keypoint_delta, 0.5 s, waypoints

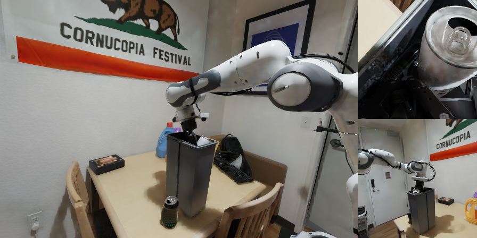R 107 276 689, 34 91 -25, -14 -22 -97, 55. Camera 569, 1 17 99, 100 -7 0

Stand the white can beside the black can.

R501341492492494475507514551
